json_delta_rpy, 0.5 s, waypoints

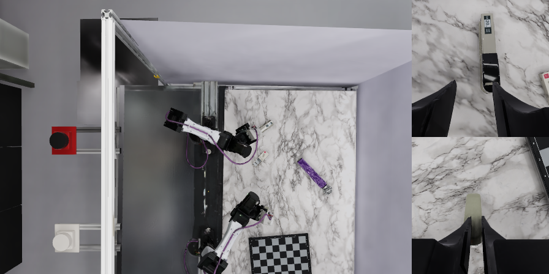R 277 -85 112, 75 -21 -63, -23 -97 5, 12. L 218 322 103, 68 45 -58, 54 -84 -1, 48. Camera 52 286 1995, -3 0 -100, 100 1 -3

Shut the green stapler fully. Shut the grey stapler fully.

{"right": {"position": {"x": -33.6, "y": 13.9, "z": -32.2}, "rotation": {"roll": 1.3, "pitch": -0.8, "yaw": -0.1}}, "left": {"position": {"x": 0.0, "y": 0.0, "z": -0.1}}}
